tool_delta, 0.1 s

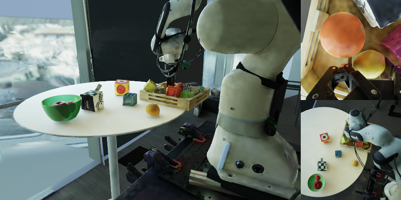R 122 294 1069, 0 100 -1, -26 -1 -96, 62. Camera 325, 0 31 95, 100 0 0

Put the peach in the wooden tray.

R499506451501500508500
